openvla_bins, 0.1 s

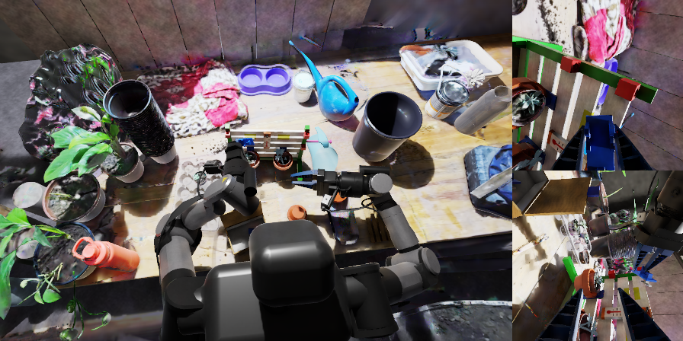R 139 31 1027, -97 -6 25, -17 -59 -79, 38. L -59 -91 1020, -4 -56 83, -32 -78 -54, 27. Camera 1137, -2 -39 -92

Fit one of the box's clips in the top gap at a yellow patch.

128 128 128 128 128 128 97 128 128 133 147 110 122 0
